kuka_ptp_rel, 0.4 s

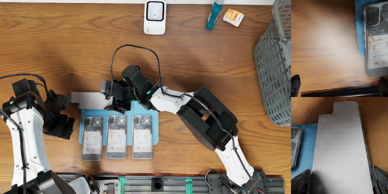R joints 43 132 77 11 -35 -25, 325 193 25, 3 82 -56, 100 -6 -3, 68. L joints 24 81 58 -68 1 38, 203 341 118, -3 -2 -100, -24 -97 2, 85. Camera 41 60 919, 31 -1 -95, -5 -100 0

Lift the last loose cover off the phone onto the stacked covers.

R: PTP_REL {A1 0.04, A2 0.85, A3 -0.28, A4 1.20, A5 0.02, A6 0.04}
R: GRIP(57.2)
L: PTP_REL {A1 -0.05, A2 -0.08, A3 -0.34, A4 0.24, A5 0.00, A6 -0.03}
L: GRIP(83.5)
